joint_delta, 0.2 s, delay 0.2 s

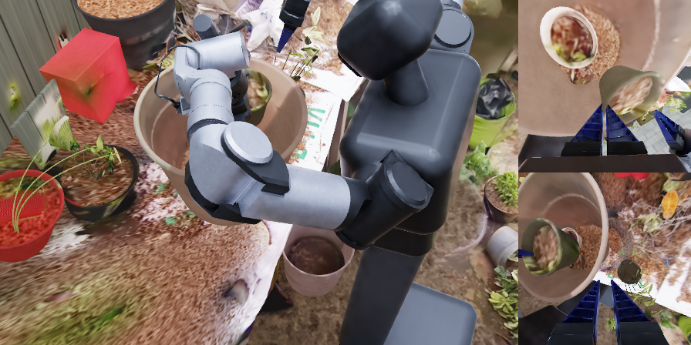R joints 66 -117 -94 -115 -125 70 -67, 351 -225 326, 27 38 -88, 29 -91 -30, 22. L joints 53 156 86 -101 134 62 -1, 342 1 321, 3 -39 -92, 53 -77 35, 7. Camera -43 785 1269, 24 -55 -80, -92 -40 -1

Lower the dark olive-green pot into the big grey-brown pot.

R500500500500500500500501 L546567471519460425493493
